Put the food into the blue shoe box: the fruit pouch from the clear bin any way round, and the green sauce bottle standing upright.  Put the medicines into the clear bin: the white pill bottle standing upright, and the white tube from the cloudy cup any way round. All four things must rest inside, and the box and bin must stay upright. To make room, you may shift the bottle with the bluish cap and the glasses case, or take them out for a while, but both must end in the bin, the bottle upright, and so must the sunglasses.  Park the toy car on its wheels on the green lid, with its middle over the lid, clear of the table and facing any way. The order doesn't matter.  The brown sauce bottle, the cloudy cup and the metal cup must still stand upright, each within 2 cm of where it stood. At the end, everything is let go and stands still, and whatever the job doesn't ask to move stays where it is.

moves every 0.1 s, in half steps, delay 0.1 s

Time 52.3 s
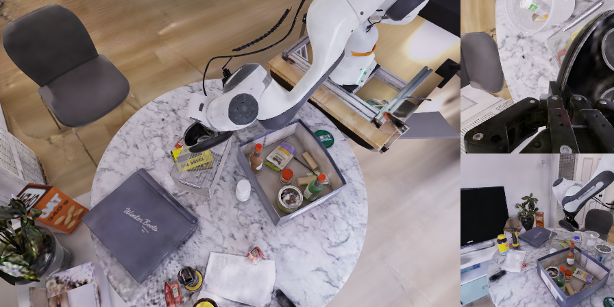C563 R472705385463581546544559432007e588605418

R448604432507484491494
R475602451505488493494
R490566459503492494494
R497532464499492494494
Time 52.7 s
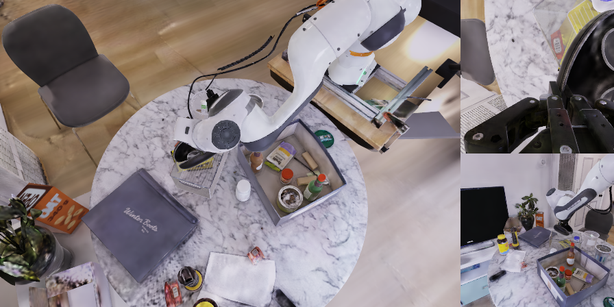C563 R463719379462580547548560436007e580619411

R499508466497494494494
R502498469497494494494
R504498473497494494494
R509502475499494494494
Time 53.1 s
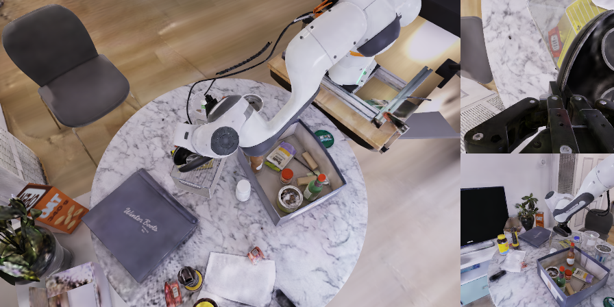C563 R462721378462580547548560437007e579622410

R509504481499496494494
R506504487
R503504495
hold
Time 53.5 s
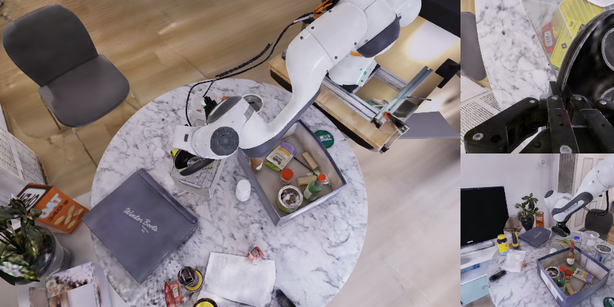C563 R463721375463581545551558437007e579623410

R503500504
R503498504
R503496504
R500496502
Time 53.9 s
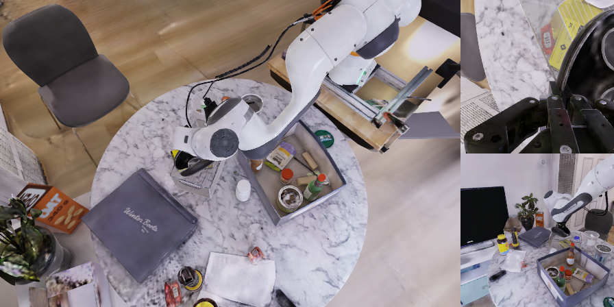C563 R463722375463581545552559437007e579624409

R500496502
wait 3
R498506502499490504494
R498516500497480506494
R496528501497472508494
R501536506497470510494
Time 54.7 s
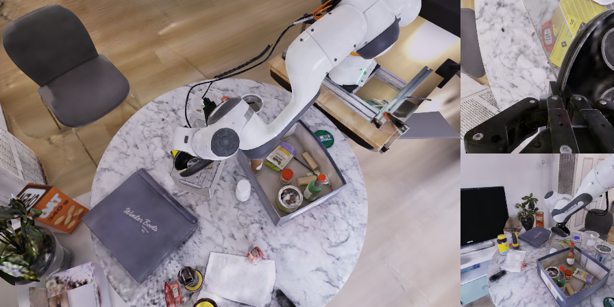C563 R462723374460581543553559439007e579624409

R507554507499476506494
R511570507499484504494
R511582505498490502494
R506592499499494504494
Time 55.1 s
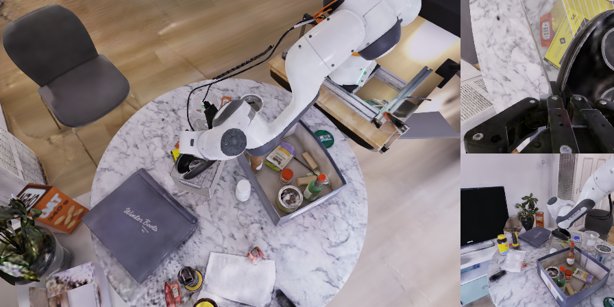C563 R461731375455580539557560444007e580625408

R503600495497496505494
R501604492497498505494
R499592490495498505494
R494578487495498505494
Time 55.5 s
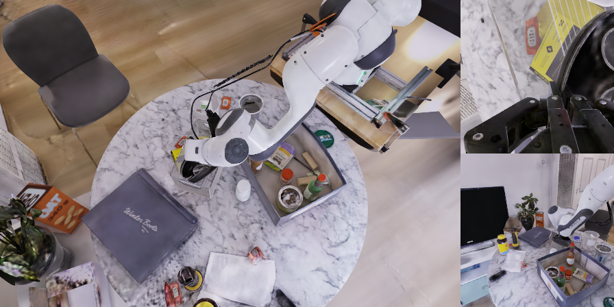C563 R463744377454579540559561446007e579631406

R492552487492500503494
R490530485492500503494
R492516485492500503494
R492508485490500503494
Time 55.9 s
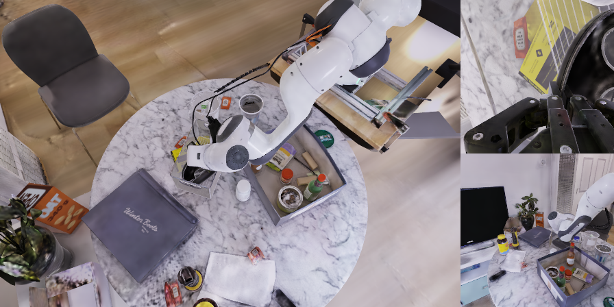C563 R463751377454579540559561447007e578636405

R496508486492500503494
R496510488492500503494
R497510492494500503494
R497508496
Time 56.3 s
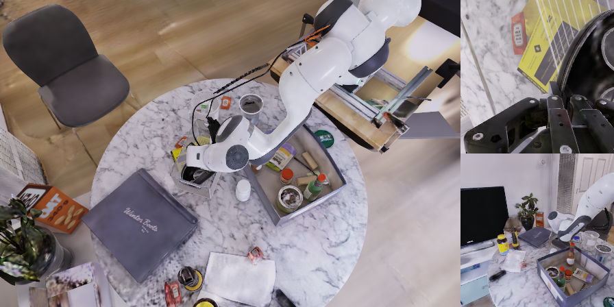C563 R462752375453580539558561446007e577636405

R498504498498500502524
R498500500500500500524
R500498500500500500523
R500498500500500500513
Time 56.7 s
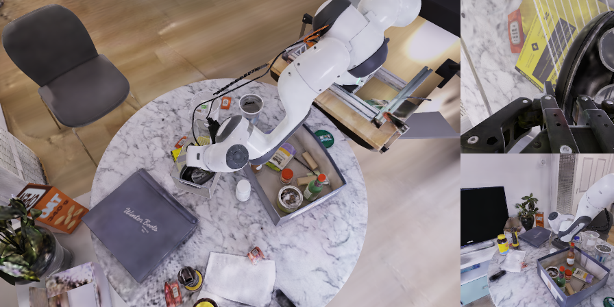C563 R462752375453580537558560445022e577636405

hold
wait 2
R513472492
R526446482
R532396481493506493500
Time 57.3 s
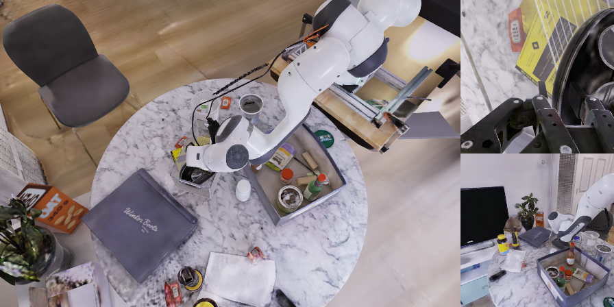C563 R462752374452580537558560445031e577635406

R540356484486514486500
R576348479474526471500
R613358468462534459500
R650404449455536452540
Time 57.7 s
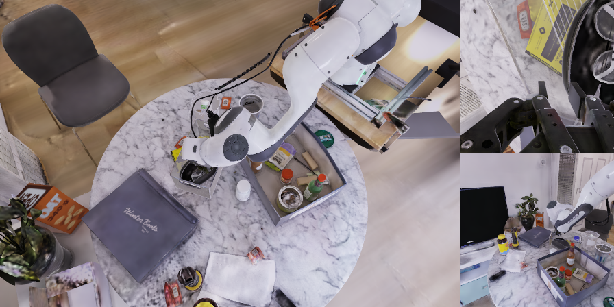C563 R462737369455582534555556438031e578627408

R673446438452536448540
R684488430454536448540
R688512430455536450538
R679534433464532459528
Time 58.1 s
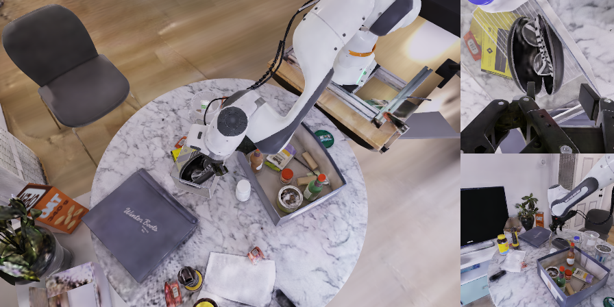C563 R484724356482597515548522415057e581612416

R671546438471528466519
R631568456481518478509
R595586475488512488500
R556592496495508493500
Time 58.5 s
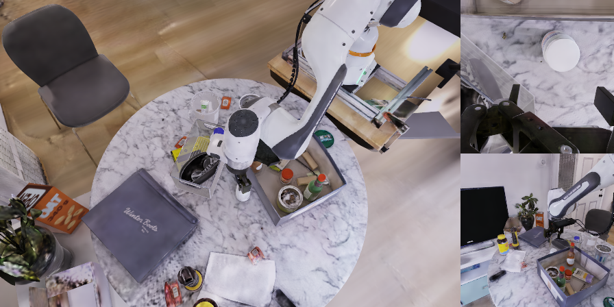C563 R506731345498600502540503408081e583610417

R531594506497506496500
R517584508
R513572506e486530486
R511548505e489520493
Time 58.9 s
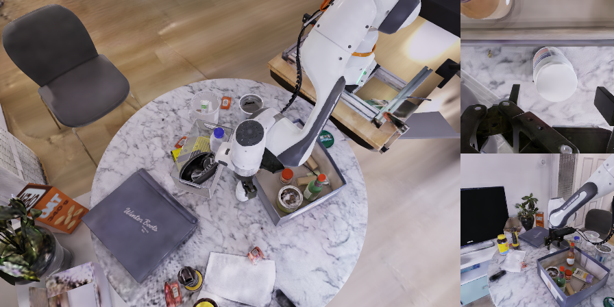C563 R510743344499600501539501408081e582613414

R508528503
R505512505
R505506505
R507506505
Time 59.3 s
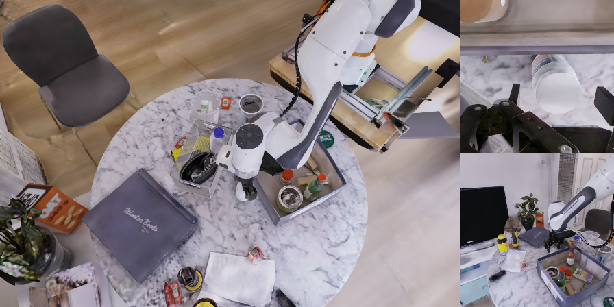C563 R511747344500600500538500407081e581615414

R506506503
R507506505
R507506505
R505504505
R505504503
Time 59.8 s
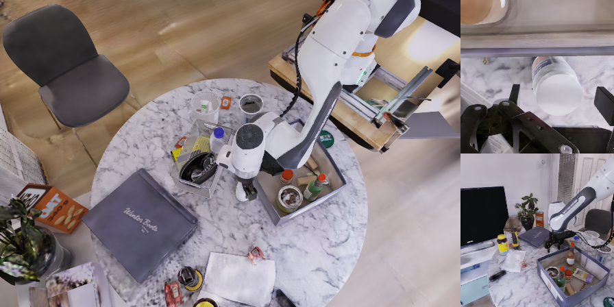C563 R511748345500600500538500407081e581615414

R502500500
hold
hold
hold
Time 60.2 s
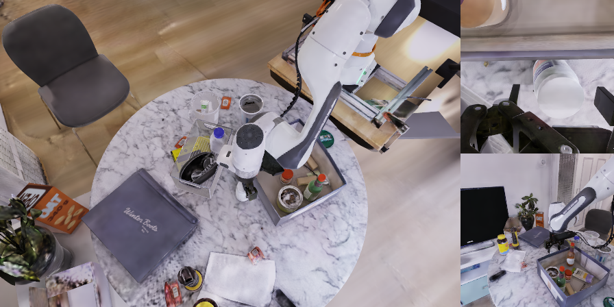C563 R511748345500600500537500407081e581615414

R502498500500498500460
R500498500500498500460
R500498500500498500460
R500500500500498500460
